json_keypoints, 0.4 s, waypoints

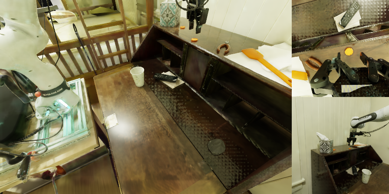R 737 -147 311, 11 -3 -99, 24 97 0, 63. Camera 238 -633 526, 25 65 -72, 89 -45 -8
{"arm": {"points": [723.7, -143.4, 430.7, 726.9, -187.0, 311.6, 746.3, -106.6, 311.4]}}

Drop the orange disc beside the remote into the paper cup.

{"arm": {"points": [735.6, -142.0, 437.0, 740.1, -184.0, 317.5, 755.3, -103.9, 317.7]}}
